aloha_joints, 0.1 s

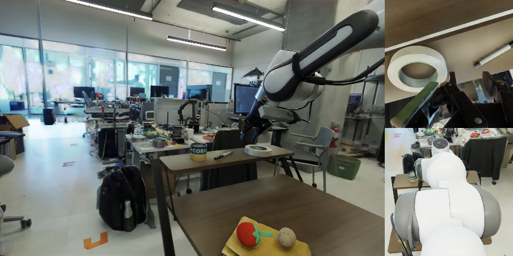R joints 0 53 2 -72 -2 152 15, 857 23 209, 43 2 -90, 21 97 12, 45. Camera 277 547 371, 89 -42 -17, -42 -91 5
[0.003, 0.933, 0.030, -1.265, -0.040, 2.651, 0.268, 0.51]

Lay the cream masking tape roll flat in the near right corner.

[-0.104, 0.890, 0.136, -1.308, -0.052, 2.603, -0.005, 0.53]
